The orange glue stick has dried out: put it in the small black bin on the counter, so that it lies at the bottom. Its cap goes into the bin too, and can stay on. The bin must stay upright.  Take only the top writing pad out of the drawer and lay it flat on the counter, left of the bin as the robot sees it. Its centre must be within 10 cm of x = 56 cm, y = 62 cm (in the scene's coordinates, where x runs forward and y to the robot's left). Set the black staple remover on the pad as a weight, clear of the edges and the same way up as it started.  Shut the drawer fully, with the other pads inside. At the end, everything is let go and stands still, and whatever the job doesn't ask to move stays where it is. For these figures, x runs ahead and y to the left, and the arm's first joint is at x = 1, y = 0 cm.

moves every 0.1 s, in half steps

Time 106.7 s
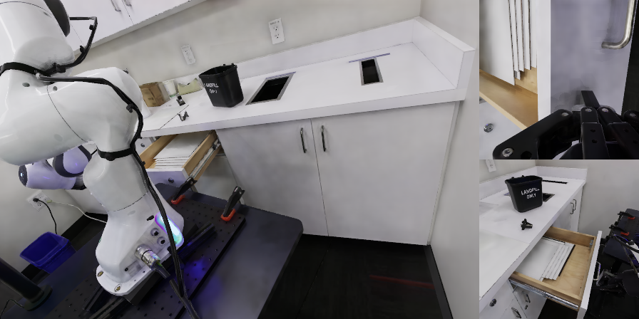C531 R339614453530568566475573437000e378466402

R540504609512500500500
R546506623512500500500
R546508627512500500500
R546510623510498500500
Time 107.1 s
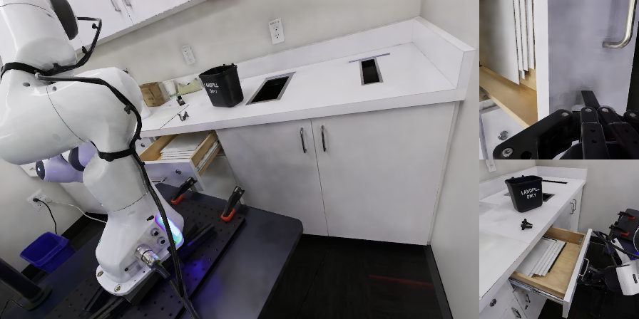C531 R343614465531565569475576440000e380468405

R544512617508498498500
R542514613508498498500
R540514609508498498500
R540514609508496498500
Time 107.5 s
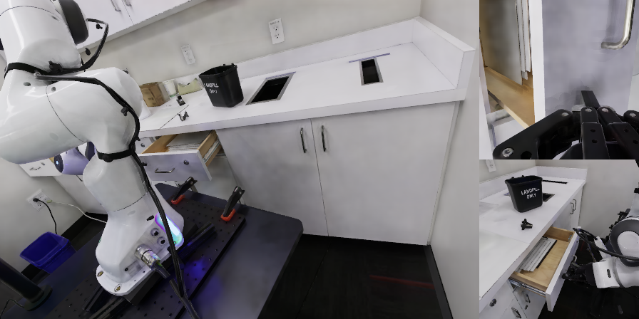C531 R349615480533562571475578443000e382471410

R540516611508496498500
R540514611508496498500
R540514613508496498500
R542514613508496498500
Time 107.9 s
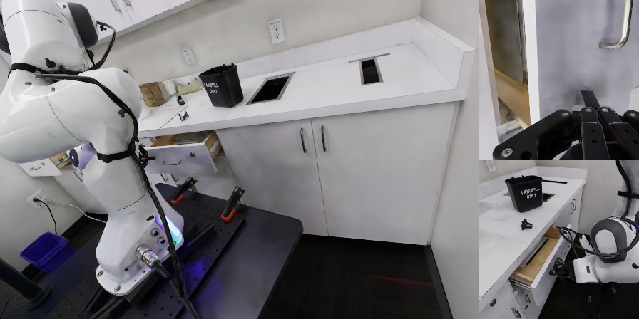C531 R355616495533559574476581446000e385476414

R540514611508496498500
R542516611508496498500
R540516609508496498500
R536514601506496498500
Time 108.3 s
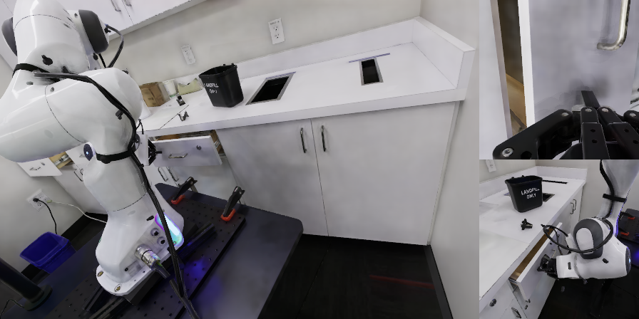C531 R360618508534556575477583449000e387481418

R527512578504496498500
R521510564504496498500
R517508556504494500500
R511506540504494500500
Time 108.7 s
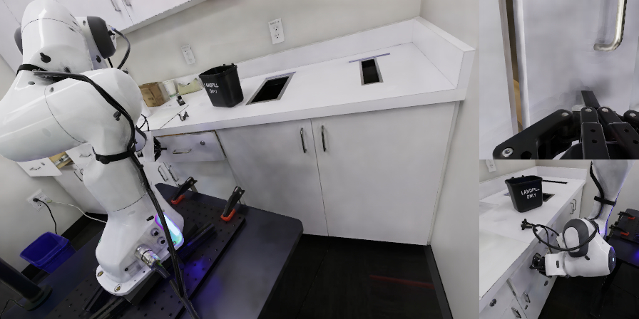C531 R363619516535555576477584450000e388485421

R511504540504494500500
R511502540504494500500
R513502540502494500500
R511502534502494500500
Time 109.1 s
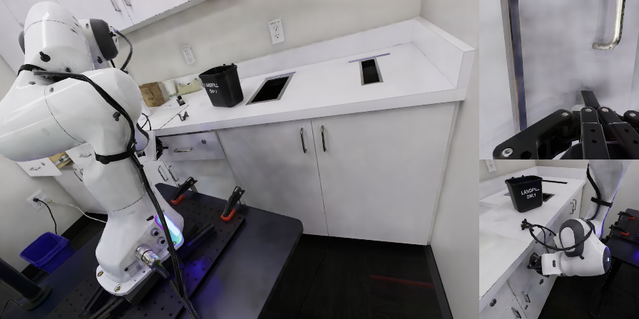C531 R364619519535555576477584450000e389487421

R511500534502494500500
R511500534504494500500
R511500534504494500500
R513500536504494500500
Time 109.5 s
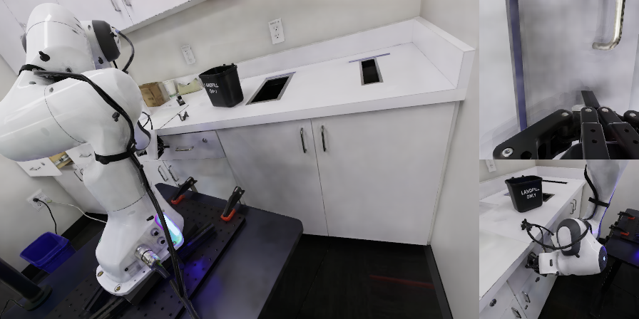C531 R365619522535554576478584451000e389488422

R511500532504494500500
R510500528
R508500522
R508498522
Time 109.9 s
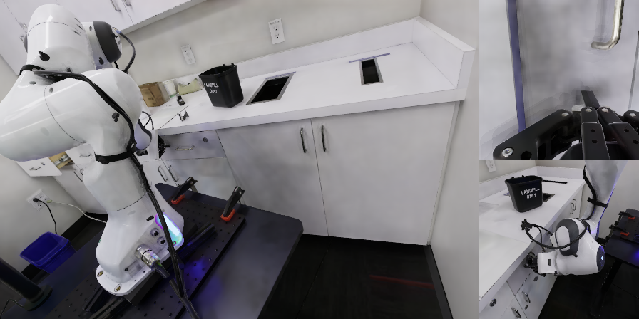C531 R365619523535554577477584451000e390489422

R510498522
R510498522
R510498522
R510498522
R510496522
R510496522
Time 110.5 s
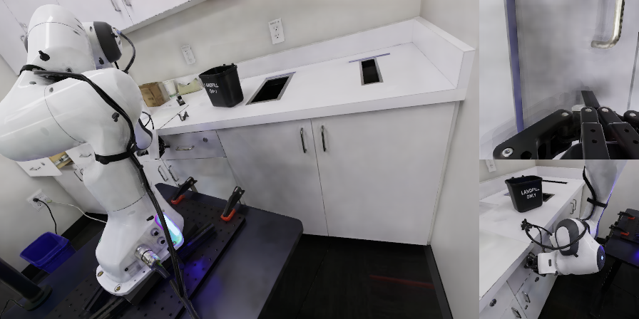C531 R365620523533554577479584450000e390489422

R512494520
R512494520
R512494520
R506484492
R501476464
R495466438
